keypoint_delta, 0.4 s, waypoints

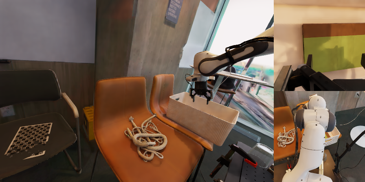R 511 302 693, 32 94 -10, 66 -29 -69, 84. Camera 410, 6 38 92, 99 -17 0

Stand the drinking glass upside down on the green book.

R560432379459494505467524516
